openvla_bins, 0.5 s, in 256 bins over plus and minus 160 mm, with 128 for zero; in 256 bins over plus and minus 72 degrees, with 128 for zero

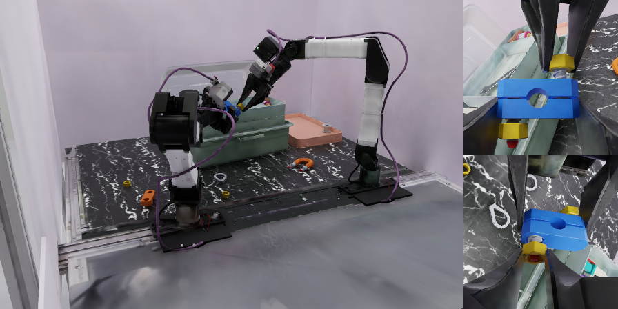R 34 -157 1279, -70 69 -20, -72 -68 15, 21. L -12 -138 1280, 67 -42 61, 70 63 -34, 70. Camera 583, 0 -93 -37

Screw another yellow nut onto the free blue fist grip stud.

123 122 130 68 188 105 0 129 128 127 129 128 128 80
